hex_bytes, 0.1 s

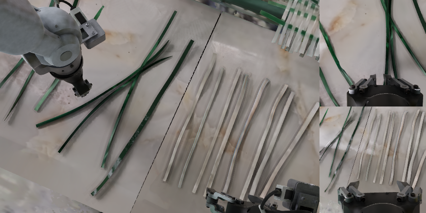R 134 799 64, -21 90 39, 95 28 -13, 89. L -185 913 312, 0 100 0, 59 0 -81, 18. Camera 956, 0 96 29, 100 0 0

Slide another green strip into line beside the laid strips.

8008008008008008000187F882380F800800800CCB
